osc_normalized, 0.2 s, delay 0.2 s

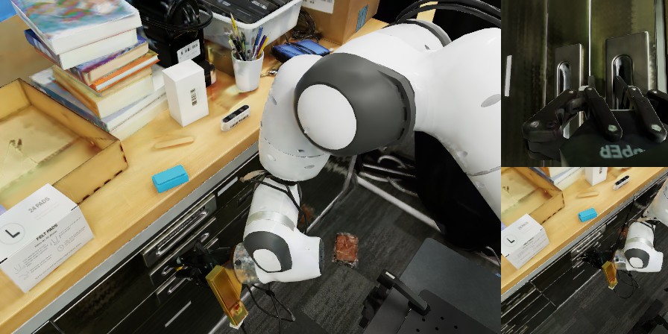R 597 144 114, 75 51 -42, 48 2 88, 28. Camera 165 355 935, 47 -50 -73, -73 -69 0

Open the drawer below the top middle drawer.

[-0.105, -0.003, -0.001, 0.001, -0.012, -0.002, 0.36]
